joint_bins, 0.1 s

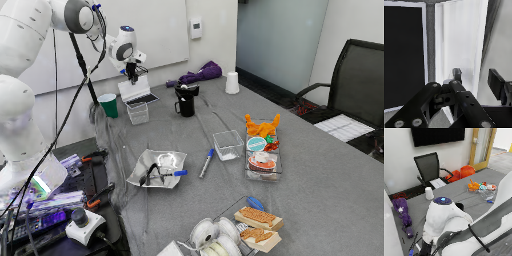R joints 37 48 16 -88 11 150 27, 460 618 115, -6 37 -93, -15 91 38, 37. Camera 252 -727 635, 33 75 -57, 89 -44 -7

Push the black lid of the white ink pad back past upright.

125 131 133 129 131 131 124 111
